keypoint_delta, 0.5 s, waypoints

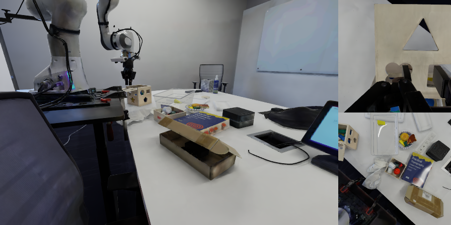R -296 145 1123, -5 99 -9, -81 2 59, 33. Camera 315, 0 31 95, 100 0 0

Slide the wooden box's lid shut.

R454500445497499495491498502
